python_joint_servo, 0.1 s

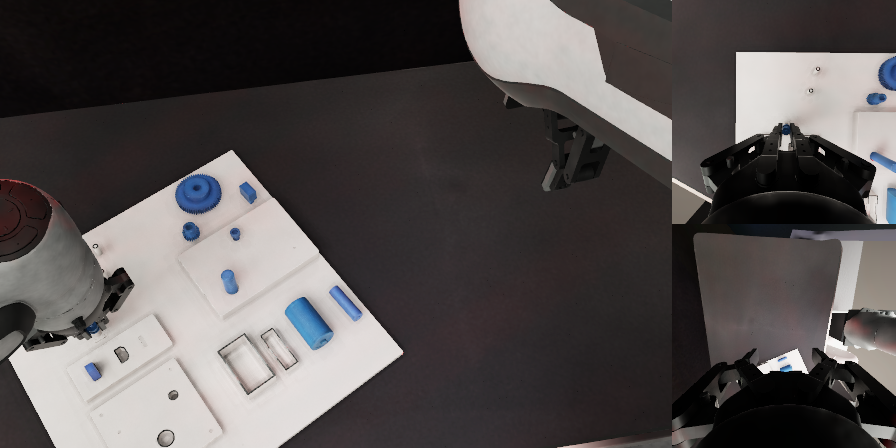R joints 0 -40 0 -152 -1 113 44, 339 -252 316, 2 -1 -100, -100 -3 -2, 85. L joints 13 4 -10 -162 63 174 -129, 374 214 50, 19 9 -98, 43 -90 0, 12. Camera 1 -6 797, 51 -10 -85, -20 -98 0
right.servo_j([0.007, -0.707, -0.002, -2.658, -0.017, 1.978, 0.766])
right.gripper.move(0.085)
left.servo_j([0.230, 0.075, -0.171, -2.819, 1.093, 3.038, -2.255])
left.gripper.move(0.012)

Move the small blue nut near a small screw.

left.servo_j([0.225, 0.104, -0.158, -2.798, 1.173, 3.038, -2.326])
left.gripper.move(0.000)
